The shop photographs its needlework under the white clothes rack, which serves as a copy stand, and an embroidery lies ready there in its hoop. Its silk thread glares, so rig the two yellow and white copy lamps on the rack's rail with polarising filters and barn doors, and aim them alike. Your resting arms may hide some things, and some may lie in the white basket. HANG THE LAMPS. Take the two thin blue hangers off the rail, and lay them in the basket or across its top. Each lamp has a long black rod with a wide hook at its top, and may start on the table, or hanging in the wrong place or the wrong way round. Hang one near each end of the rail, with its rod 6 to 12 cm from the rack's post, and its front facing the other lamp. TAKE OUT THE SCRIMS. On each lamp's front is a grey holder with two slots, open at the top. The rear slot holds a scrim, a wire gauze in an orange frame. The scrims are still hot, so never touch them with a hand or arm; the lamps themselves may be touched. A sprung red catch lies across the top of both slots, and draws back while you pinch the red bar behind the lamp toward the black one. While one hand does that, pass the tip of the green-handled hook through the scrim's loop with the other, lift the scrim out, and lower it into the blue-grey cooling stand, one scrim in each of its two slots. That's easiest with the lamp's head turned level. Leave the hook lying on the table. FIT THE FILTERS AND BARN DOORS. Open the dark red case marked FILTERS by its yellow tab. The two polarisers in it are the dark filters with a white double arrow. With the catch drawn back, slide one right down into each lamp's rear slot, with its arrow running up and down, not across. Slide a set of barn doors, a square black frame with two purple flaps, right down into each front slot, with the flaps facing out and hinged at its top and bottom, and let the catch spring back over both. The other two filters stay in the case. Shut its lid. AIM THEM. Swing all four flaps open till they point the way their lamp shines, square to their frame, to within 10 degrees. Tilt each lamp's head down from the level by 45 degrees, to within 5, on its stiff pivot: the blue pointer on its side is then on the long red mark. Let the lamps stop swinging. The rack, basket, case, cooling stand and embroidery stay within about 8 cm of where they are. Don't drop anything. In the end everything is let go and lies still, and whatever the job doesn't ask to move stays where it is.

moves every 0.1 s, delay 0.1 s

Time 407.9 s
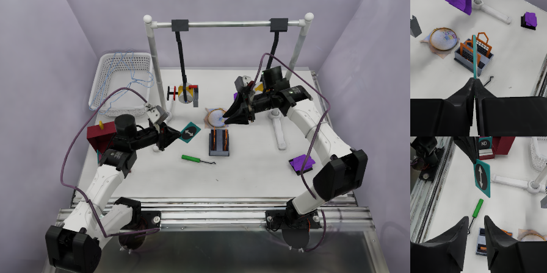C560 R518670365404526488488500599023 L485683360589518542545485412003

R502485490500499504500 L526476496518520495498
R502487490500498503500 L524475496517519495498
R502489490500498503500 L524478496515518495498
R502490490500498502500 L519479497514515495498
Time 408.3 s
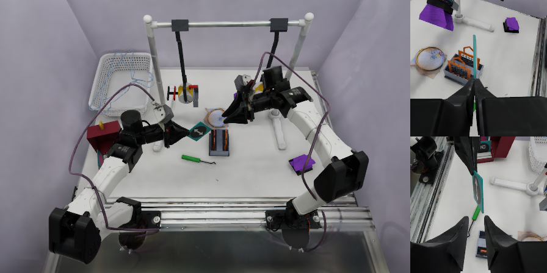C560 R518668365404525489489499599023 L492681360595511529530489405003

R502492491499498502500 L516480497514513495498
R501496494498498502500 L514481497513511496498
R501500496498498501500 L514484498511511496498
R501502498 L513486498510510497498
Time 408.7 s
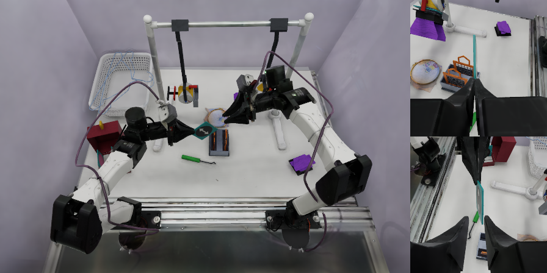C560 R518665362403522488487498599023 L495680360598507521521493403003

R501503499 L513486498510510497498
R500503501 L512486498509509497498
R500502502 L509486497509507497498
R500502502 L506487497508505498498
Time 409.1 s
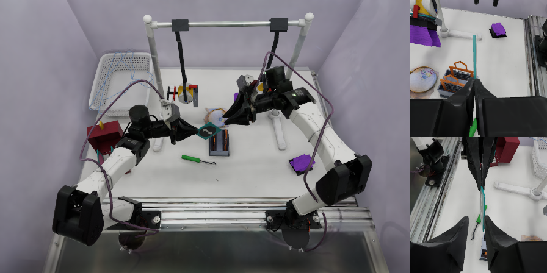C560 R518666362403522486486500599023 L498680360599506515515495401003

R499502502 L504487497508504498498
R499501502 L503488497507503498498
R499501502 L503488497506503498498
R500501503 L503489497506503498498
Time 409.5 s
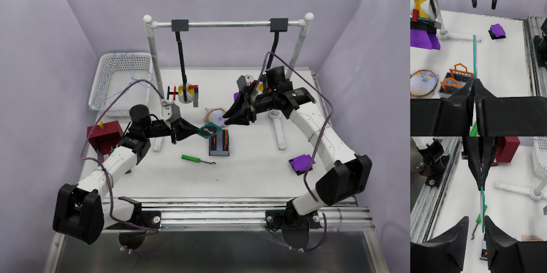C560 R518666362403522486486500599023 L498679360599504514514497401003

R499501503 L503490497505503499498
R499501502 L502492498504502499498
R499501502 L501495499
hold
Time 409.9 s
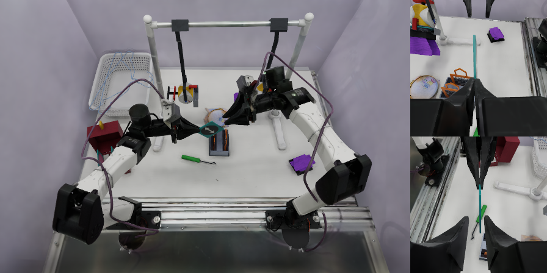C560 R518666362403522486486500599023 L499676359599503512512501401003

hold
hold
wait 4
R496500501
R492501501
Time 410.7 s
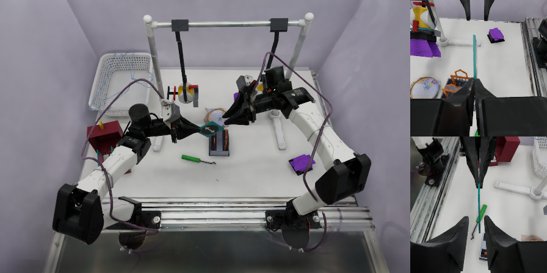C560 R518666362403522486486500599023 L499676359599502512512501401003

R488502501
R485505499498501500500
R488508499497501499500
R493509500497502498500
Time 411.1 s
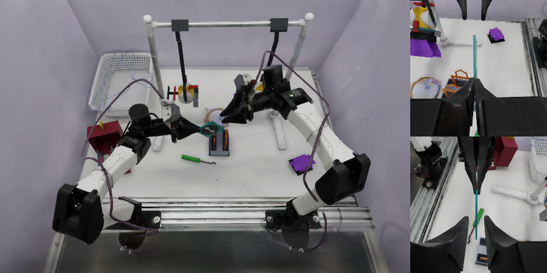C560 R514666362403521485485498599023 L499676359599502512512501401003

R497505501498502498500
R498506500498502498500
R499506499498502498500
R499506499498501498500
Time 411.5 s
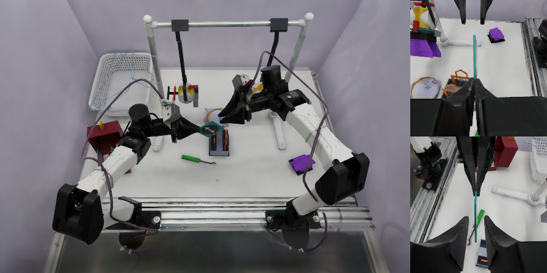C560 R514666363403520486486498599023 L499676359599502512512501401003

R494507498498501498500
R490506497
R488505497
R489504498
